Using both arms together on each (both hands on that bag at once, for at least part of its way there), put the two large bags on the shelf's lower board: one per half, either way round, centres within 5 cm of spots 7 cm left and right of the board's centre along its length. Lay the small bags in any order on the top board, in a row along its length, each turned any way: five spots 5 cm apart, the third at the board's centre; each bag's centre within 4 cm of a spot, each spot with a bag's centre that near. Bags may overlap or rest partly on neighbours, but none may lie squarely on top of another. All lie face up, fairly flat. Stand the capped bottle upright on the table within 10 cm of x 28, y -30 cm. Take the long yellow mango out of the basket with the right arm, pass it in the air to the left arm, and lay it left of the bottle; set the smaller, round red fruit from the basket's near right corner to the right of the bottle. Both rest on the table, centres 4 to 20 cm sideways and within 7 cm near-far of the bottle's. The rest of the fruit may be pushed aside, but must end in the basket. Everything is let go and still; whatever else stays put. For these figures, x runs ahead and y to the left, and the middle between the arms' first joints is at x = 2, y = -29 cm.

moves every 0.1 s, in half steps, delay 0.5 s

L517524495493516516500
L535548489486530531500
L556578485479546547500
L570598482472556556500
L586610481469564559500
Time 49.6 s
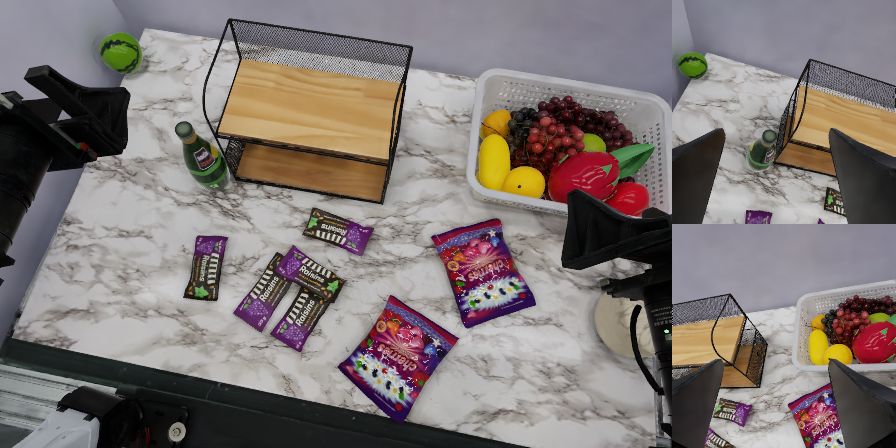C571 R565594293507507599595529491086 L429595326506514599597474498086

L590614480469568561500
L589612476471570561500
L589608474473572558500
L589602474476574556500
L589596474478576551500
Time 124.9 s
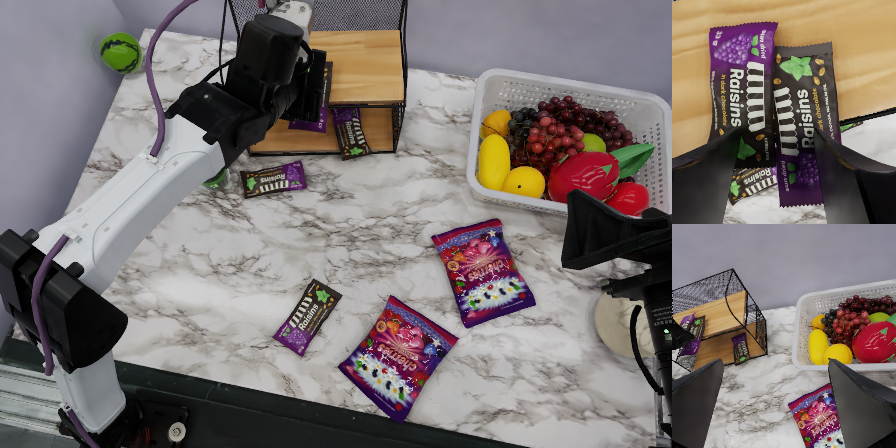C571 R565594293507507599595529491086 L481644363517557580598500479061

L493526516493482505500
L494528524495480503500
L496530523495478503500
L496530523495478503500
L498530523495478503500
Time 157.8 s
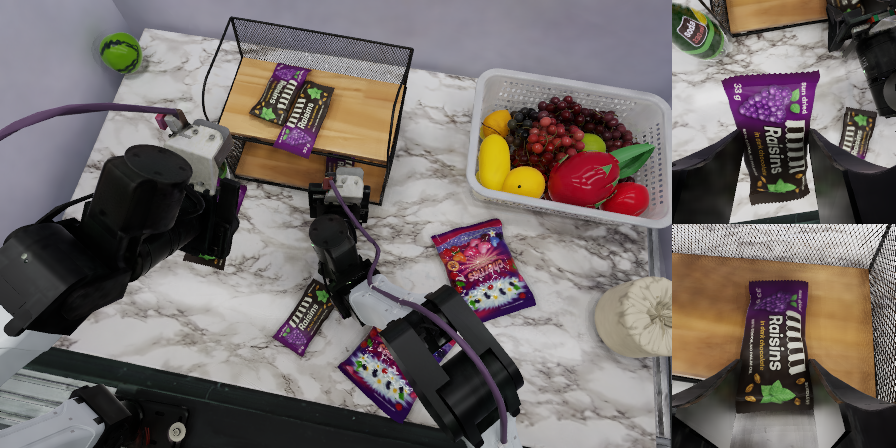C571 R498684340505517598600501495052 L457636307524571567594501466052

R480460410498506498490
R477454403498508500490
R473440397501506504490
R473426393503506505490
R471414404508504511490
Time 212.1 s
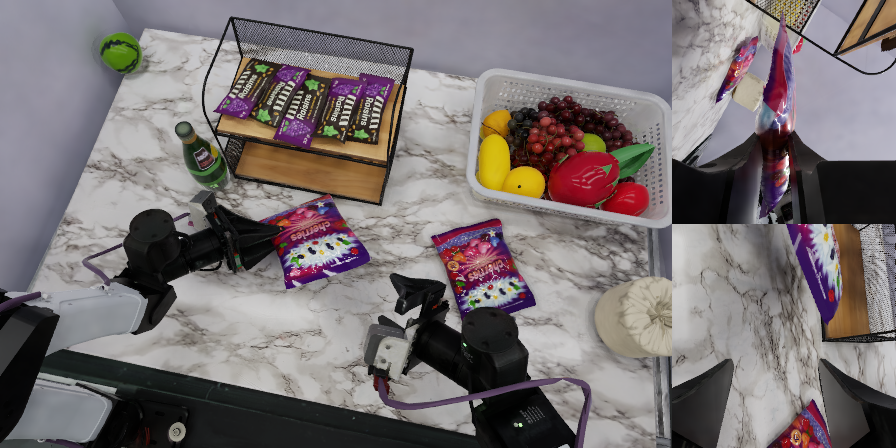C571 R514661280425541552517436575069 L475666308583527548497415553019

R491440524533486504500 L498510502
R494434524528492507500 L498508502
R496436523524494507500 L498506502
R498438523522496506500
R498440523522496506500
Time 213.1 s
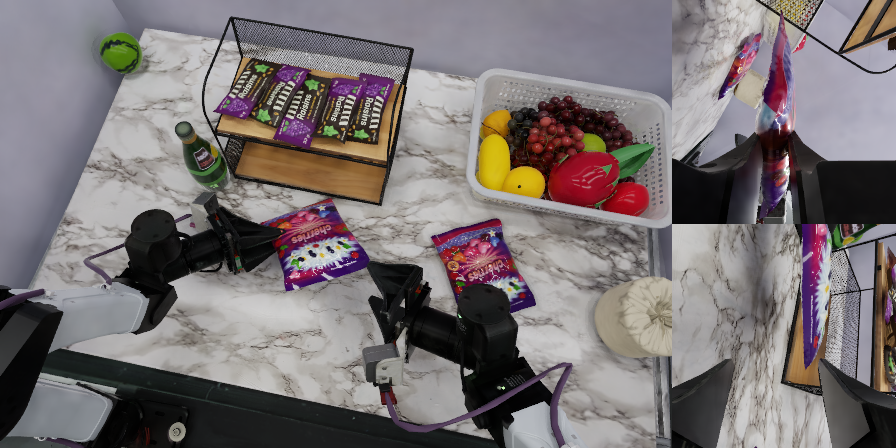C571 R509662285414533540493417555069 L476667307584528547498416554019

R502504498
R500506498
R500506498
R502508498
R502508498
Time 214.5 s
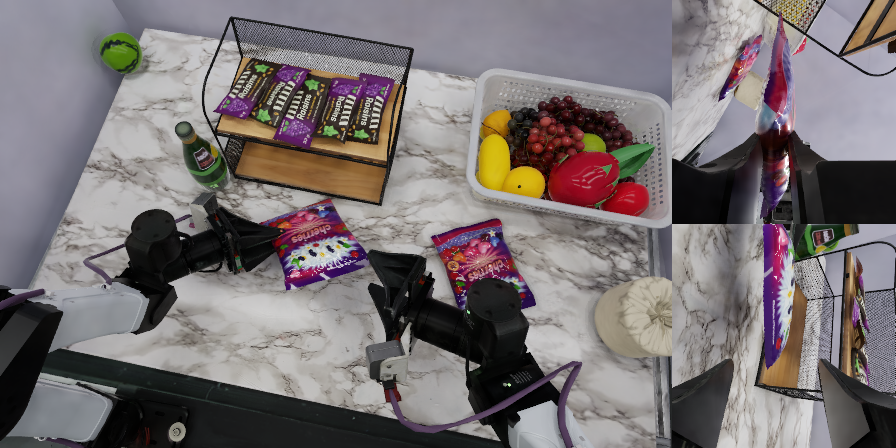C571 R509655287413528540494412548069 L475667308583529547498416555019

R475502529505506503485
R461510540503506504489
R449514541
R446512535503502504500
R449510531503500504500
R465500521503500504460
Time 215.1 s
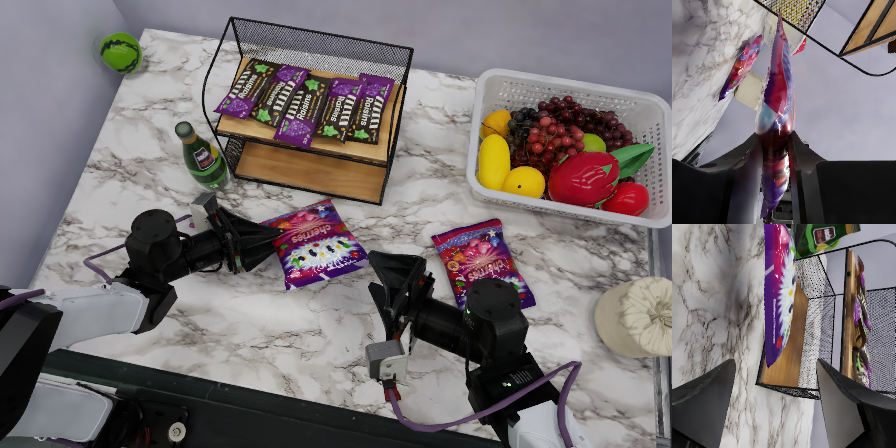C571 R509656288414529541494413548060 L475667308583529547498416555019

R481492516505500505460
R492488510505502505460
R492496502503500504483
R492498502500500502488
R494500499500500502493
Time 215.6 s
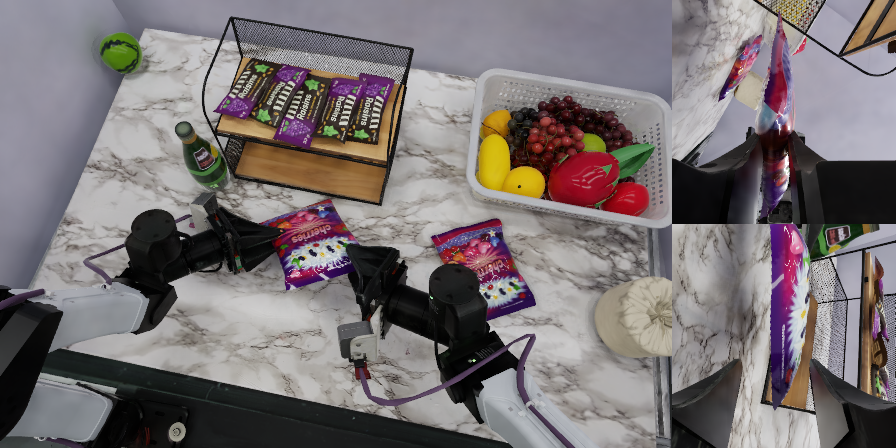C571 R501662293414531541493414551049 L475667308583529547498416555019

R494500499500500502493
R494502499500500502493
R495502497 L504498497
R495502497 L504498497
R497502495 L504498497
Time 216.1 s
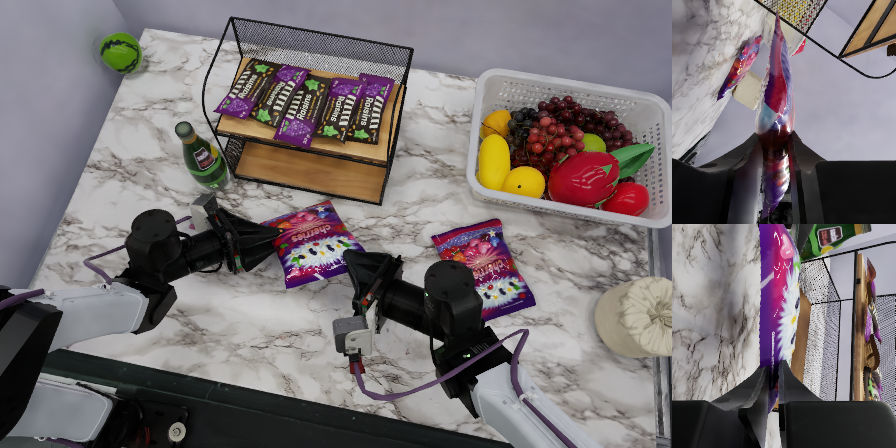C571 R500661295414529542494413549007 L475667308583529547497417556018

R497502495
R499502494
R499502494
R499502494
R499502496
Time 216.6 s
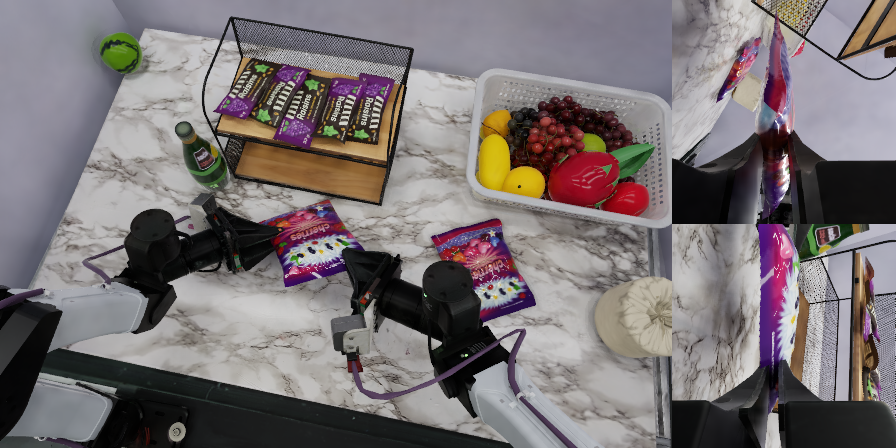C571 R499661295414528543495413548007 L475667308583529548497417556018

R499502496
R499502496
R499502494
R499502496
R499502496
R499502496
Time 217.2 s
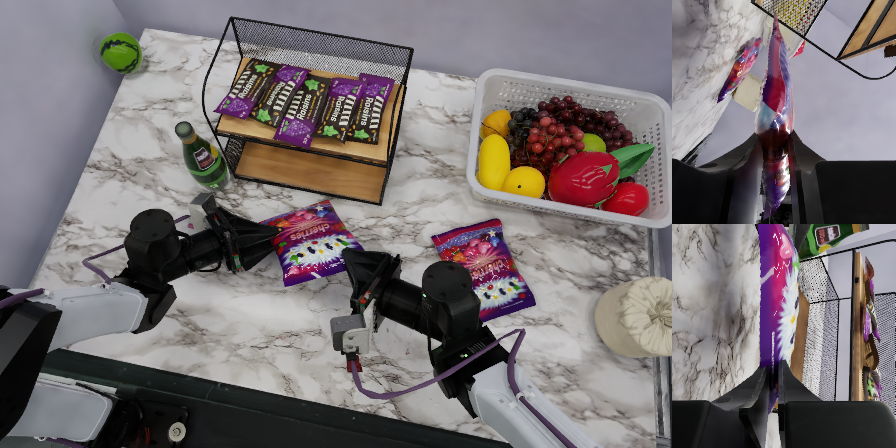C571 R499660295414528543495413549007 L475667308583529548497417556018

R499502496
R479502506498500500494 L483502495498506500490
R461502518498504498494 L462504493498512500490
R436502525 L439504502498512500490
R420500530498502498494 L426502509496508499490
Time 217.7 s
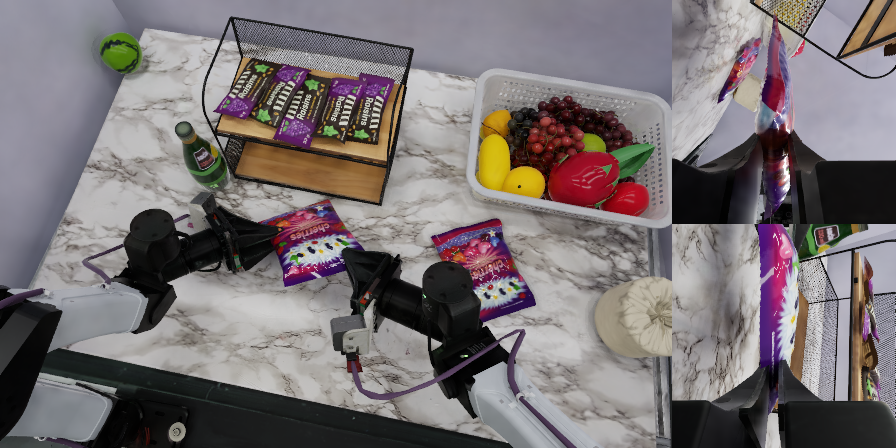C571 R499660295414528543496412548007 L475667308583529548497416555018

R422496530498500500494 L428496516498504498490
R428494527 L434488525500500498490
R453492522 L461486518500500498538
R474492515 L480486512500502498538
R490494510 L495490505498500498533
R500484518 L496496503494500499500
R500482518 L498498500491500498500
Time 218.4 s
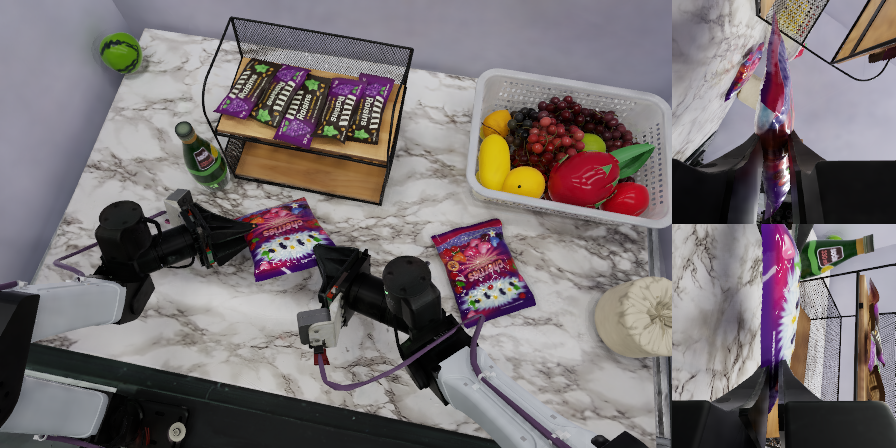C571 R487662298414529542494413548007 L462669311583529547498417555018

R500482518 L496496503491498498500
R501484516 L496498501491498498500
R503488514 L496502501491498498500
R504492511 L496506499489498498500
R504492509 L475514468480504500500
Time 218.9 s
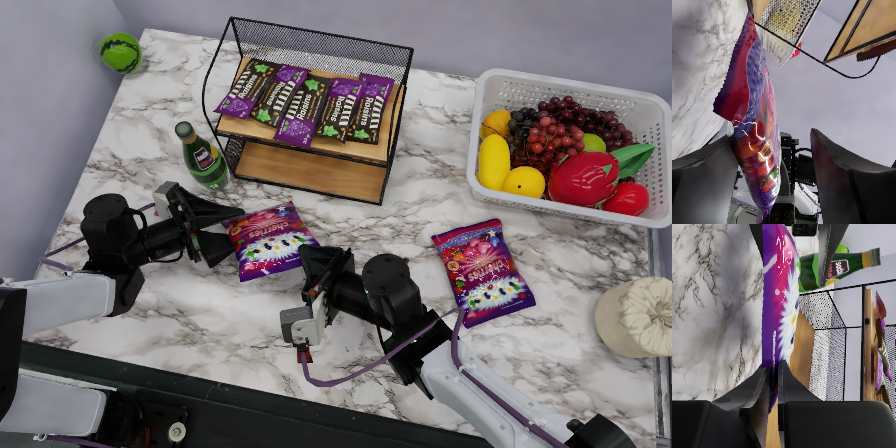C571 R482663298413530540494414550007 L459667313584527548498415552056

R502492508 L455520436471510500500
R501492506 L428502427479506506500
R501492504 L416490425488502513500
R510484520520524498494 L444484421508508531500
R518476539538550495494 L476480419524516548500
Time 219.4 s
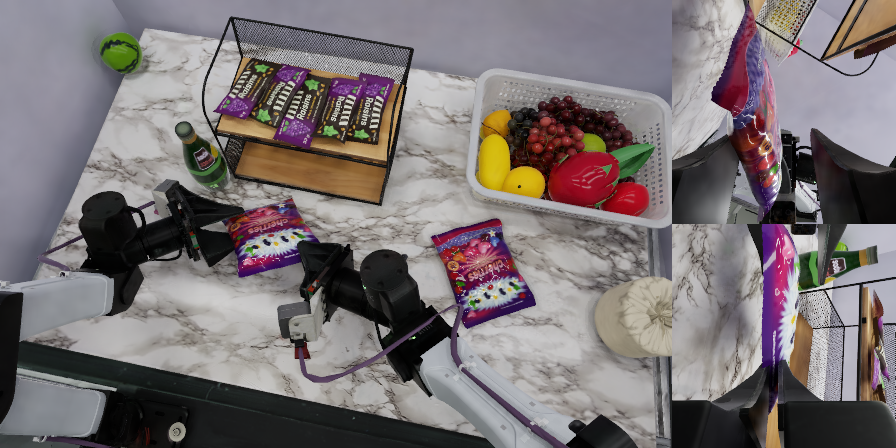C571 R482662299414530541494414550007 L459666313584527547498415553056

R512484528545562491494 L514490418534526557500
R507502507547566489494 L528506417537528562500
R510522490542566486494 L534526426527526554500
R516526487542568484494 L529532439519522545500
R516524489542566484494 L514532467510512531500
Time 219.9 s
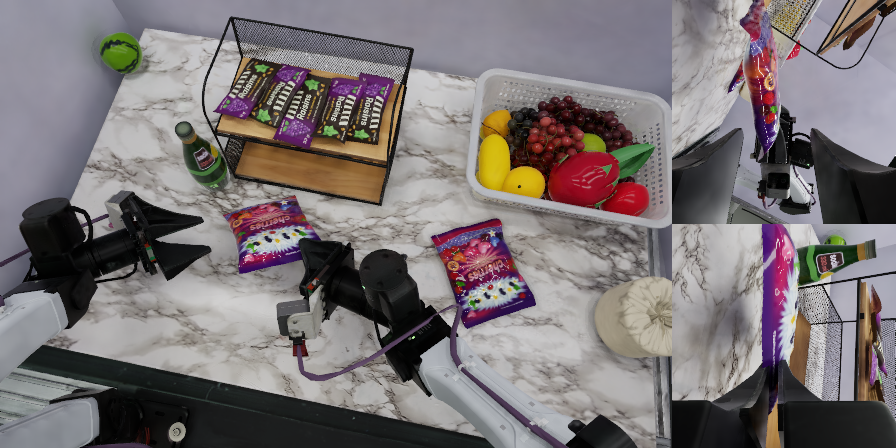C571 R482661301416529546496412548007 L444659305580533550502415553056

R514520487542562486494 L503528485504506520500
R504516489535550489494 L498524498501500514500
R491504494531540494494 L498522502500500510500
R498480502525528501494 L498518502500500508500
R509468504520520506494 L500516502500502508500
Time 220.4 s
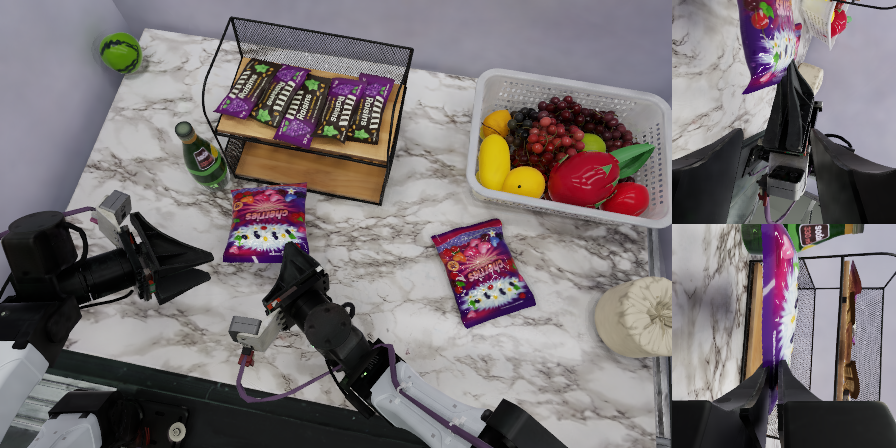C571 R476666300437523575498404527006 L450654292577543547533410528056

R517468505513514506494 L500516502499502506500
R517472503509510504494 L500512502
R511480502507506503494 L500508502
R508482500507504503494
R506484501505504503494
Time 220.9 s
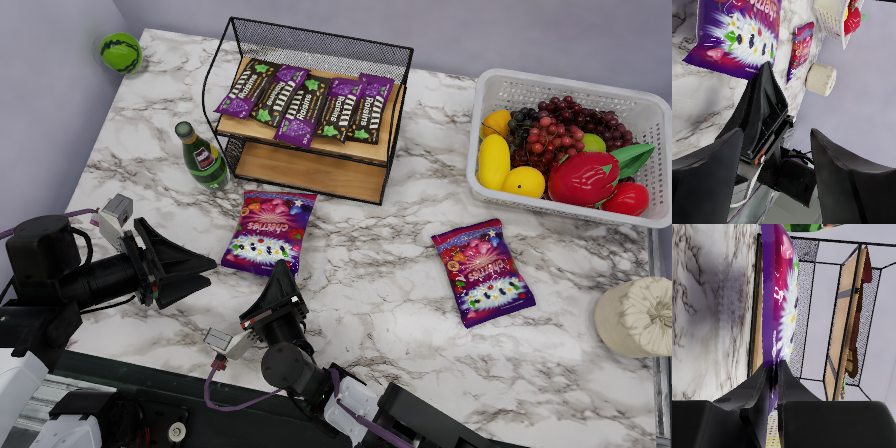C571 R472674297456516588491401514006 L450655291575547547538412527056

R504488499
R504494497
R502496498
hold
hold
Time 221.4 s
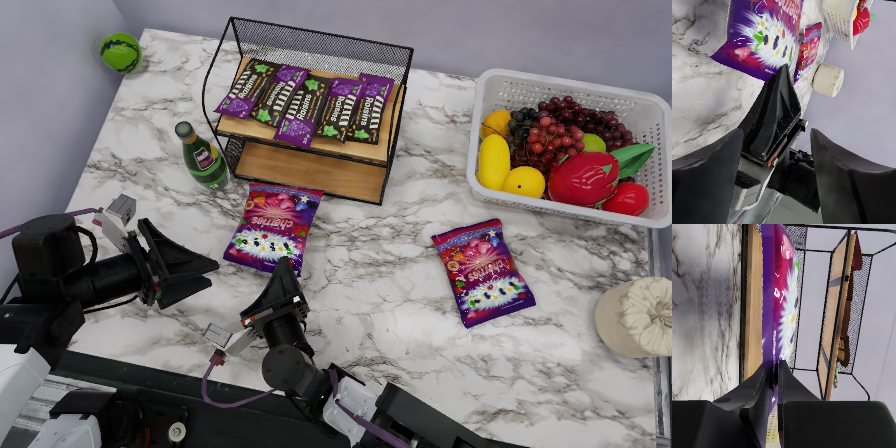C571 R474672297460512591493401510006 L450657291574549546541413527056

hold
R494504522500494498494 L482486489498506498500
R491510545497492496494 L463474479496510499500
R490516573497492496494 L446456494498506498500
R493522597497494496494 L437448510502500498500
R499542610495496493494 L462466502
R501560606491496487494 L486484489497504495500
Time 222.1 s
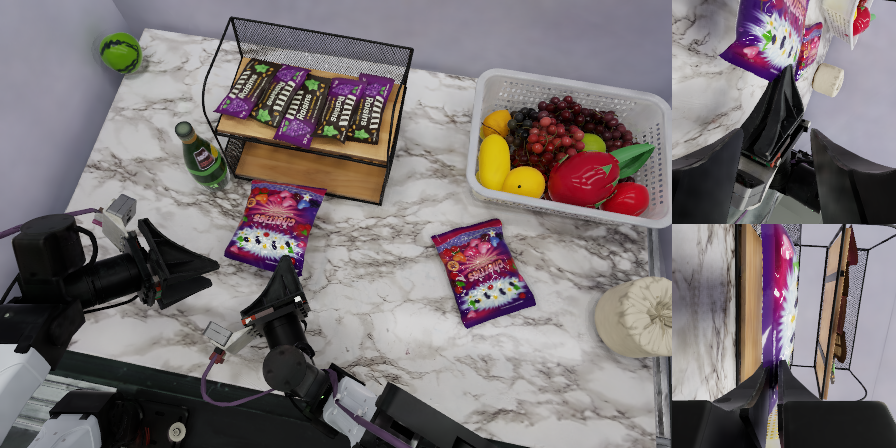C571 R475671298461511592494401509006 L450657291574549546541413527056

R498564602489494486494 L502498479495506493500
R493558599489492488494 L504498481495504493500
R496552601490494492494 L503496485496504493500
R500550602493496493494 L504496487496504493500
R502556583490498492494 L502496489499502494500
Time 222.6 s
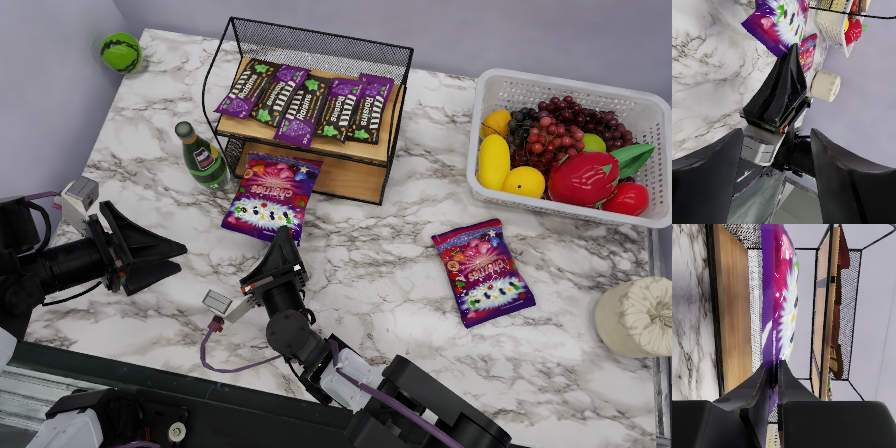C571 R474668311461506592498400506006 L440650295572550548543413526056

R502562563488496490494 L501498494
R498566543486496489494
R494568534486494489494
R496564533486496491494
R501562535488498492494
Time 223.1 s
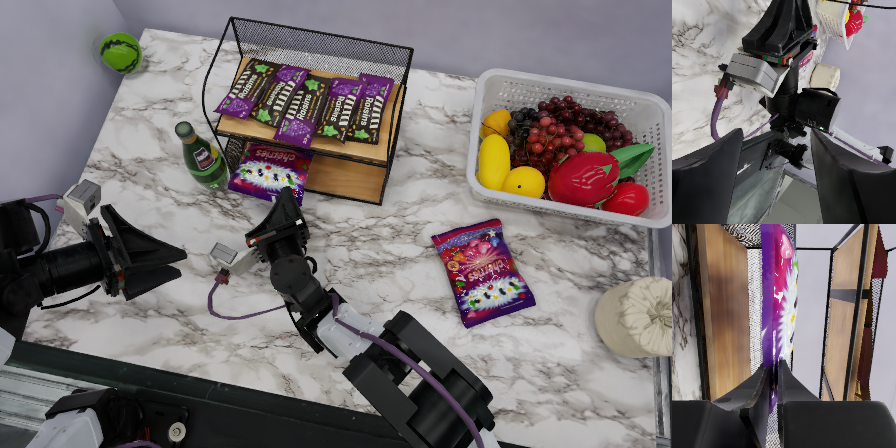C571 R474672330461507592497400507006 L440649293574549546542413526056

R505552527489498494524 L500504498
R508544521491498494524 L500504498
R509538515491498494521 L500506500
R507538513491498494500
R509538513491498494500
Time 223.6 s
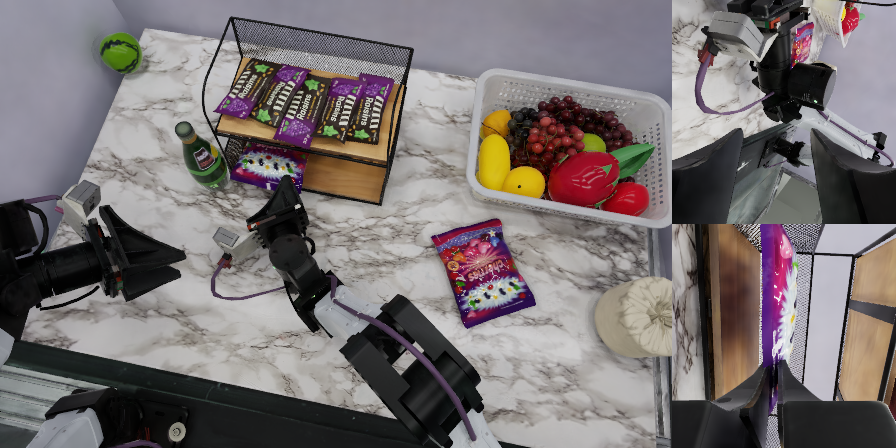C571 R473677337461511591495401510006 L440649292575548546541412526056

R509538513491498494500
R508538511491500494500
R513550493480500490518
R515552475471500487518
R515532462471500489512
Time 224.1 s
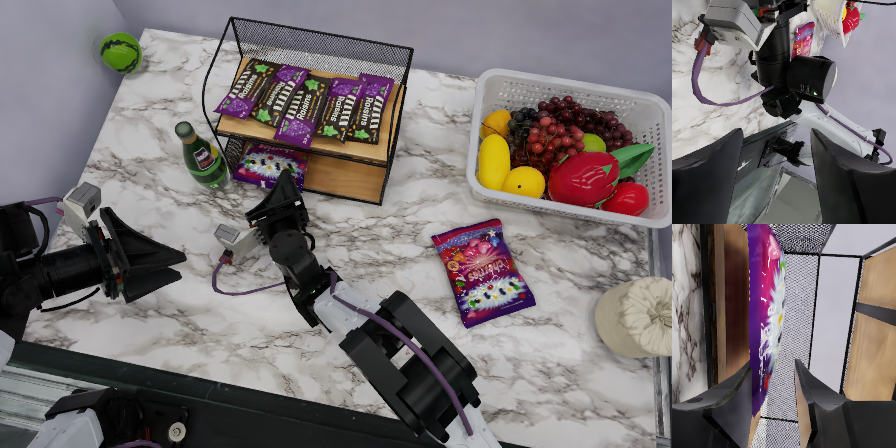C571 R473678339461512591494401510029 L441649292575548545540412526056

R520518455472500491500
R518518458476500493500
R514518467481500496500
R507512476487500498500
R506500480492500500500
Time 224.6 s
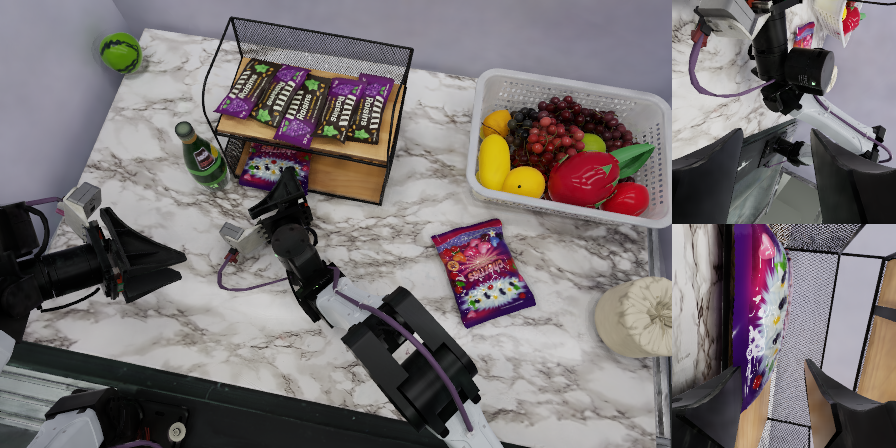C571 R474683340461518590491402516046 L441649292575548545540412526056

R504494481
R502492481
R501488485
R500486492
R499490496
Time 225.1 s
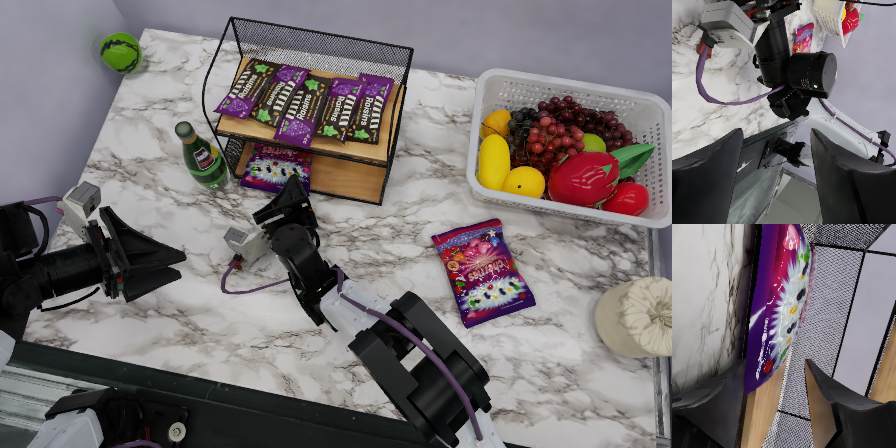C571 R477686337462528588486404525047 L441649292575548546540412526056

R499498496
R497504496
R497506496
R498502498
R496502499
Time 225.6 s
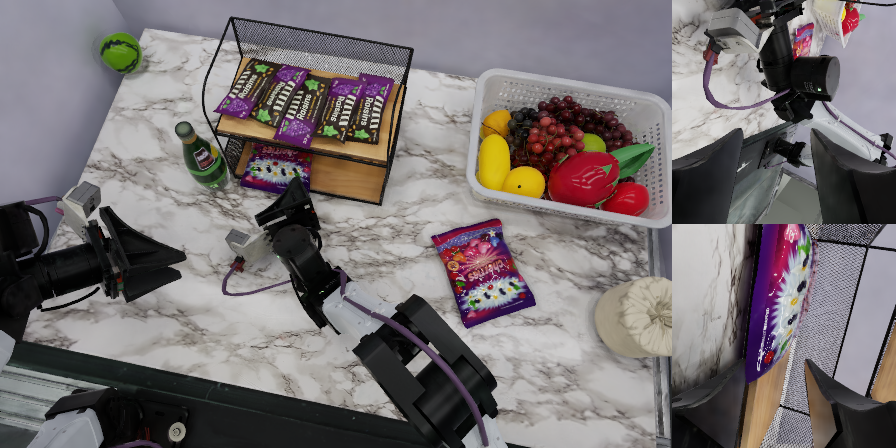C571 R478685335462530588487405527047 L441649292575548546540412526056

R496502499
R498502498
R498502498
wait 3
R512492477502502502500
R524484455
R534478426498504502500
R534460416495506505500
R537432411490508520460
R541406410484508534460
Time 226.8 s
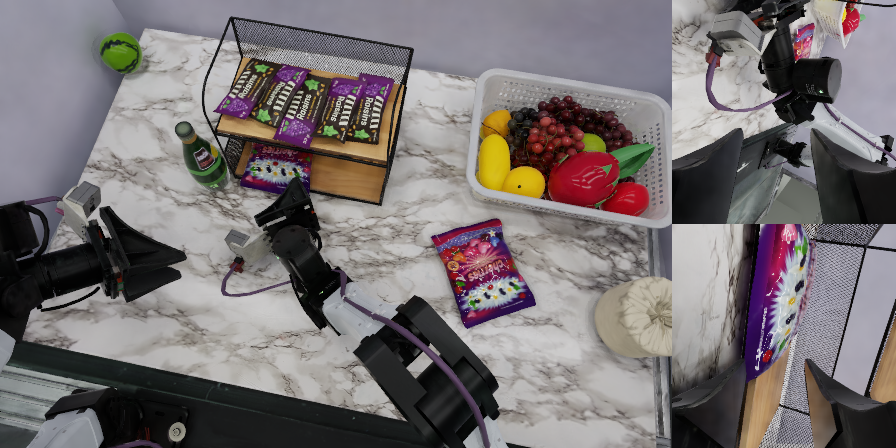C571 R478685335462531587487405528047 L440649292575548546541412526056

R581420433471518547466 L522498526504486499500
R615446455460524555494 L543496553508470500500
R641488472448528557500 L587496550512470498500
R661524478438530555500 L615484544519472494500
R660534476432528556500 L636480536522474487500
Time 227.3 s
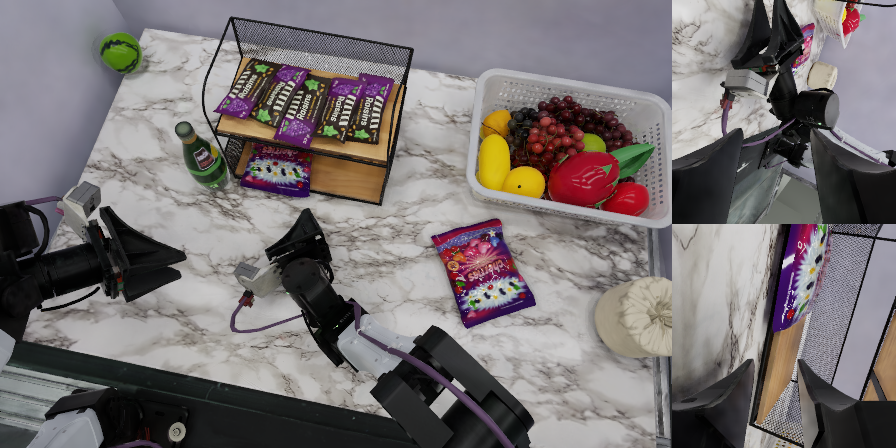C571 R483682318461536585487407534020 L440649292575548546541412526056

R646530467432524560500 L647484534519476482500
R637522463433522564500 L651486533517476482500
R635522459434522566500 L654490535515474481500
R632524455432522567500 L651494533513474483500
R630522454432520567500 L653490531515476483500
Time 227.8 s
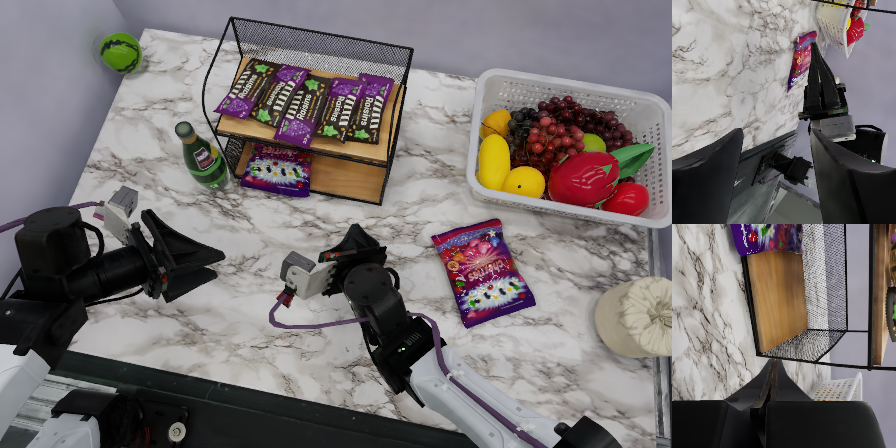C571 R506667310462539583524417550000 L456654293572550549541413528056

R626512457432520569500 L656482534515476483500
R624492465439520571500 L666466536518478478500
R632472486452522569500 L672460535518480476500
R641474501460524563500 L671468529516480478500
R625508514469520551500 L670468525516484476500
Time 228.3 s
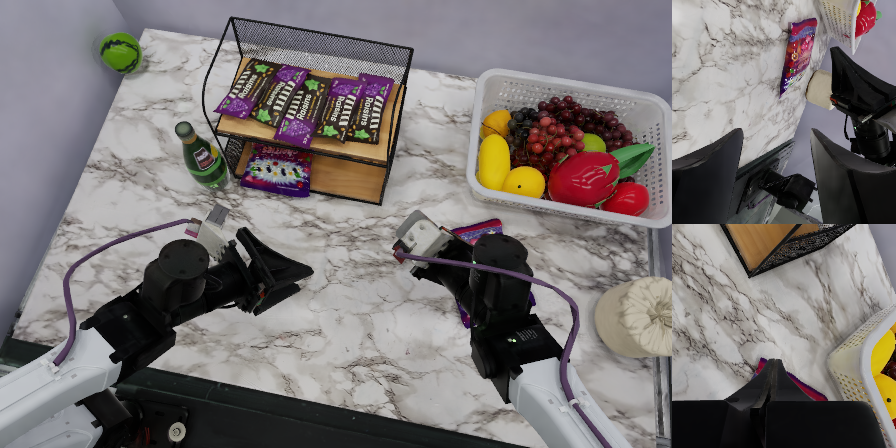C571 R538666306462551577563453562000 L486664289572550548541414529056

R604532522478516541500 L671466519515488475500
R554570518483504530500 L639486521514490477500
R524588518488498523500 L609506525512492479500
R503590514491496516500 L565528530507492486500
R503584514494496511500 L543536532506492491500
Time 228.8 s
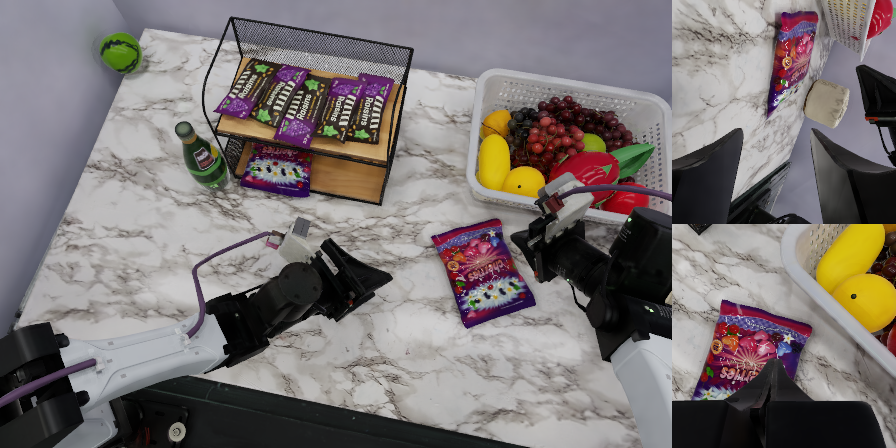C571 R570661306460555573586495551000 L517672289570549552540413529056

R499562506496498509500 L531506524506494491500
R500542502498498509500 L527474521507494486500
R500524500500498508500 L522458520507494486500
R500516502499498506500 L520460518508494488500
R498518500499498506500 L518460519508494488500
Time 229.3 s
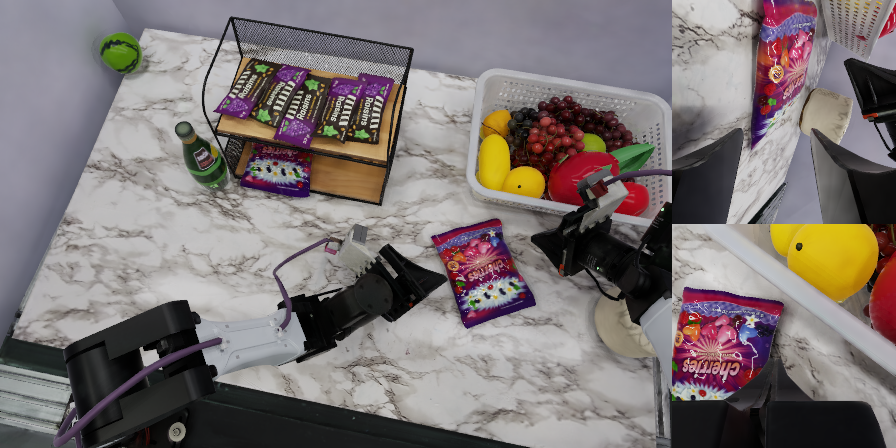C571 R580673308457558569588512545000 L538682291570545555537411527056

R498518498497498507500 L520460517508496488500
R500516498497498507500 L515466515506496491500
R497512496497498507500 L510478508505498493500
R500506498 L503490504
hold
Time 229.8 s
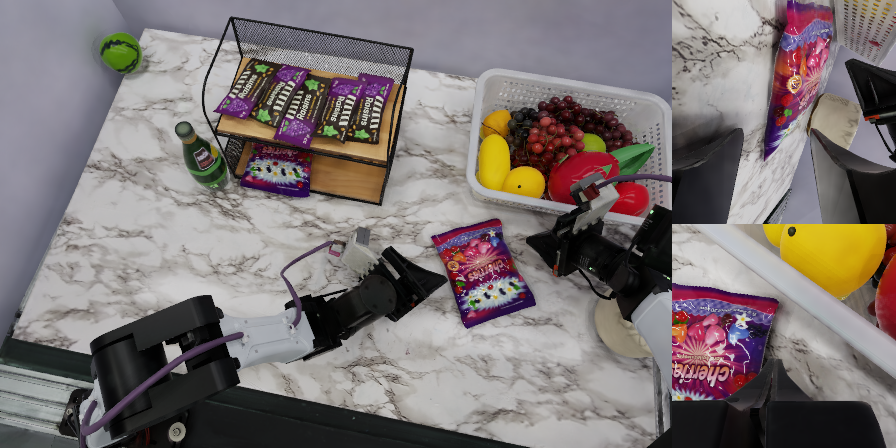C571 R581677309456558569588513545000 L539685292570545555536411527055

R504498499
R506498499
R504498499
hold
hold
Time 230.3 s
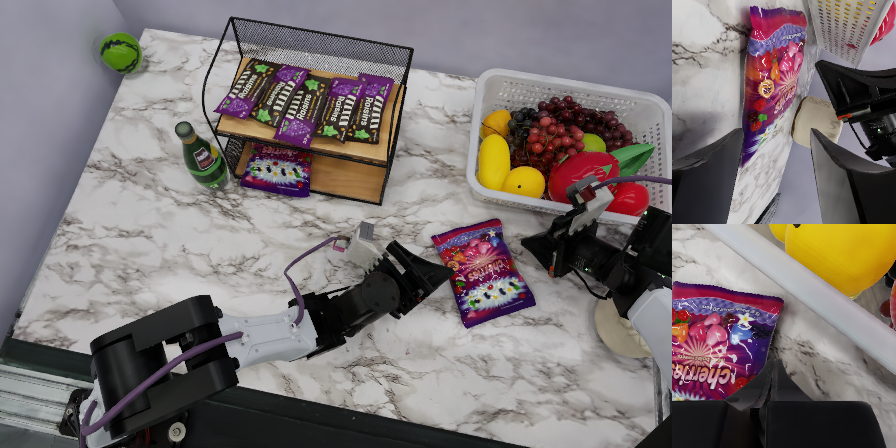C571 R579680309453557567587517547000 L542681294571540558531408525055

hold
R503514505504504497500 L502508502
R506528511505506495500 L507512503500504500500
R503544505505506495500 L509520504
R498556500500506498500 L511524506
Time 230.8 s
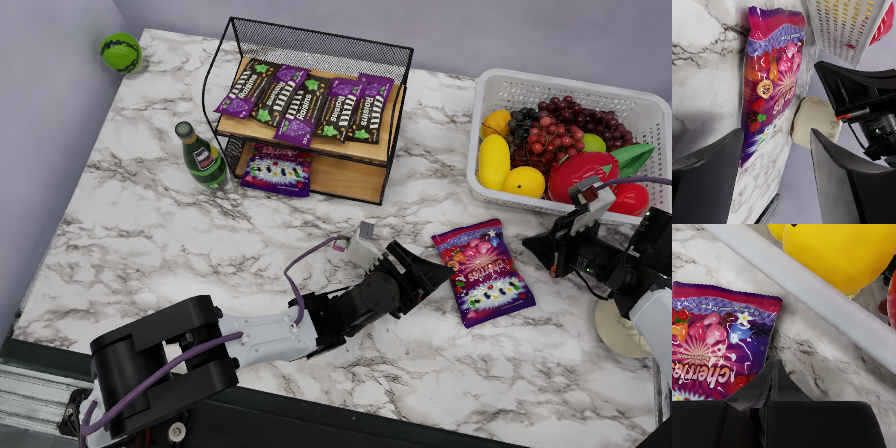C571 R580679309453556568587517546000 L542680294571540558531408525055

R493550497499506496500 L513524506
R494538501501504496500 L513520506502506500500
R496530499501504496500 L514518507502506500500
R497528496499504496500 L512522508500508502500
R497524495 L513522514500506502500
R497518496 L514526518499506504500
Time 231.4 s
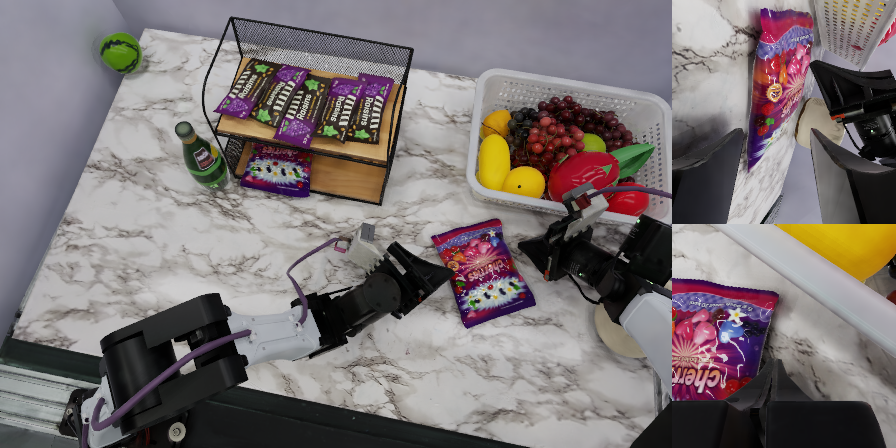C571 R580685308454556569588517545000 L542684294571540558531408525055

R500512500 L518526521499504506500
R500512498 L521528522500504508500
R498512498 L523528522498504511500
R498512498 L523530524498504511500
R498512498 L521530524496502511500
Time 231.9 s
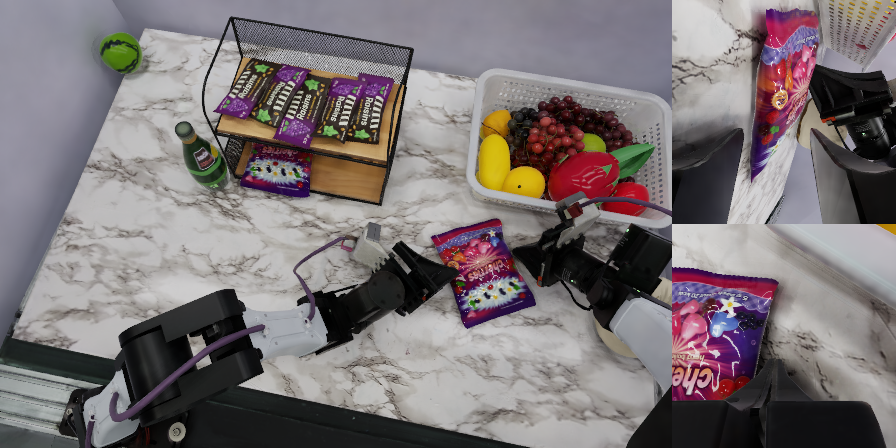C571 R579689307454555570588517544000 L545686295573539556530408525055

R495512497 L521530524496502511500
R486512491494500501500 L521526524498502509500
R477512486493496505500 L523524524498502509500
R472510483491494508500 L516524517497502507500
R472510481491496508500 L504524509498502509500
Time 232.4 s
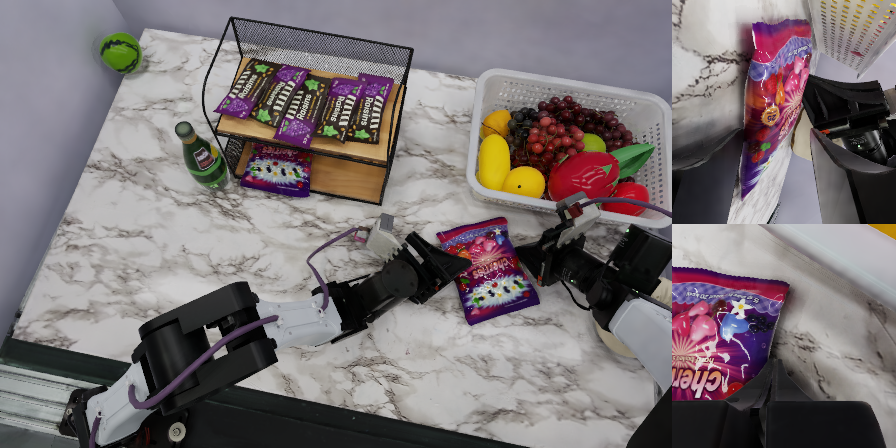C571 R580689308456555571589515543000 L551686299574537557529407524055

R476512480491496508500 L495524503498502509460
R478512480489496508500 L495524503496502509460
R478512480489496508500 L495522503497502507460
R478512482489496508500 L495518503497502507479
R480510482489496508500 L493522504497502507483
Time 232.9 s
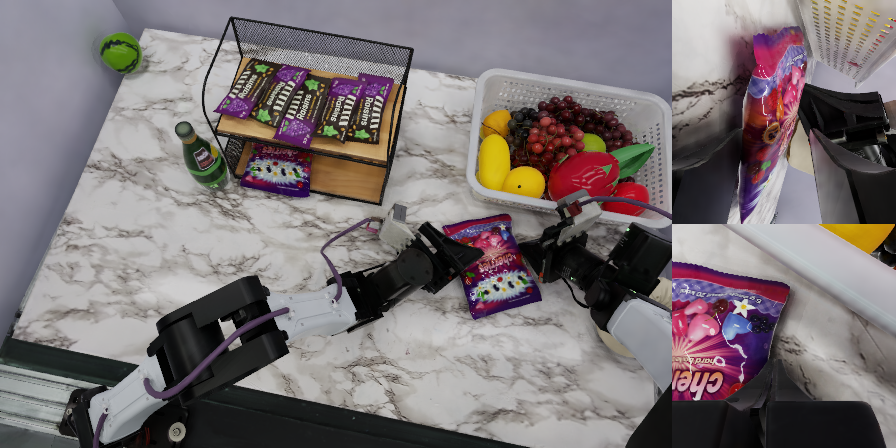C571 R581689310460555573590510542000 L557686303574537557528407523055

R480510483491496508500 L492524502497502507483
R482510483491496508500 L492524502498502509484
R482508483491498508500 L494524499498500509490
R483508485491498508500 L494522499498500509490
R485510485491498506500 L493522497497500507490
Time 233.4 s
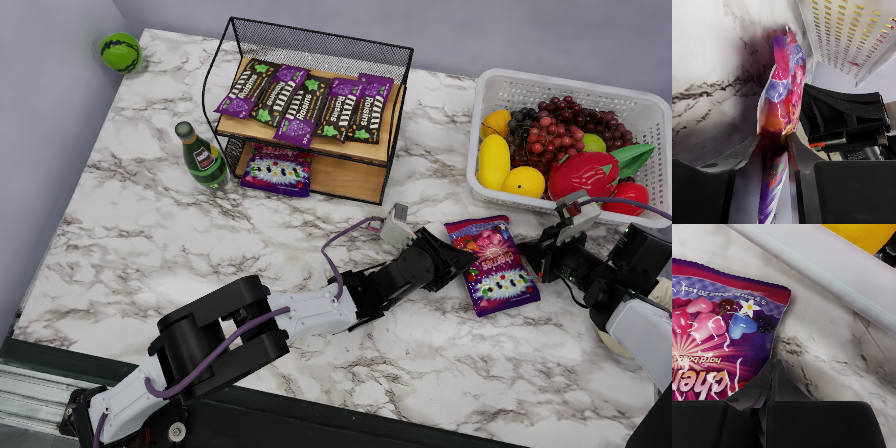C571 R581689310459555573590510542000 L557686304574537556529407523018

R485508485491498506500 L493522497497500507490
R485508485493498505500 L493522497497500507490
R485508487493498505500 L493522497497500507490
R487510486493498505500 L493520497497500507490
R485508487493498505500 L493520497497500507490
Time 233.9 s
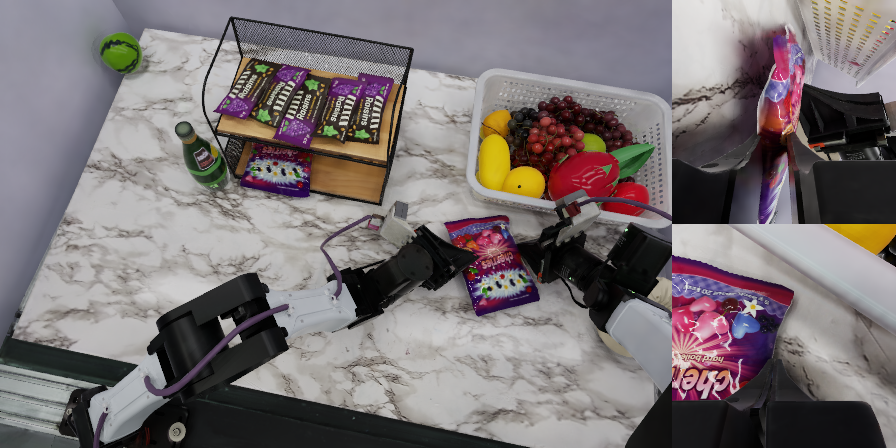C571 R581689309459555573590510543000 L557686304575537555529407523017

R487508486493498505500 L495520497499500506490
R487508486493498505500 L495516497
R487508486493498505500 L495516497
R487508486493498505500 L495516497
R487508486493498505500 L496516499
R487508486493498505500 L495516497
R487508486493498505500 L495516497
R487508488493498505500 L495516497
R487508486493498505500 L496516499
R487508486493498505500 L495516497
R487508486493498505500 L495516497
R481488467485498509500 L485494487497498505490
R477468447478496514500 L475474476496498503490
R480430441480496512500 L455450468491498498490
R483394446488494513500 L440426465488494492490
R504356477512490500500 L415416482481488485490
R529328515537488482500 L397410496473484479490
R533338532564480461540 L382410509470480473490
R519356535579472446540 L375406519469478467490
